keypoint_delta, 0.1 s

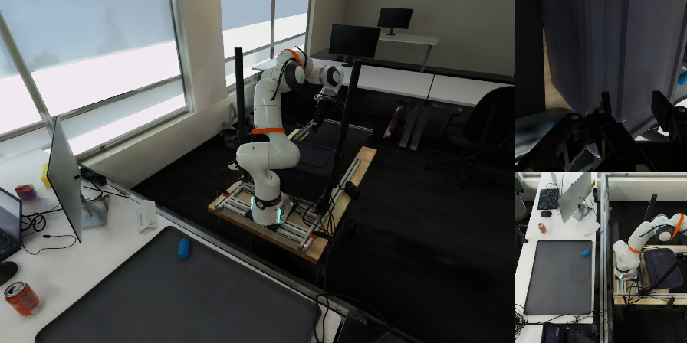R 307 666 1334, -37 76 -54, -33 -65 -69, 44. Camera 951, 0 58 82, 100 0 0

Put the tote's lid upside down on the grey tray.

R526537531479470455486441472
